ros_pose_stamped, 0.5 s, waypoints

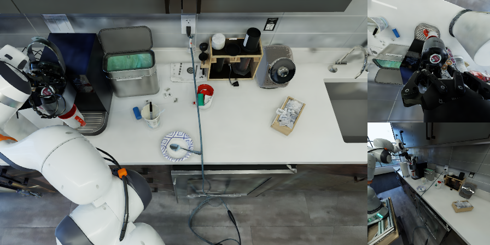R 620 495 364, 43 8 -90, -24 97 -3, 64. Camera 143 -49 1061, 45 2 -89, 3 -100 0
pose: {position: {x: 0.6198, y: 0.4948, z: 0.3637}, orientation: {x: -0.124, y: 0.967, z: 0.011, w: 0.223}}
gripper: {position: 0.0636}

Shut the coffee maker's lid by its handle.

pose: {position: {x: 0.6487, y: 0.4092, z: 0.4092}, orientation: {x: -0.015, y: 0.949, z: 0.202, w: 0.239}}
gripper: {position: 0.0632}
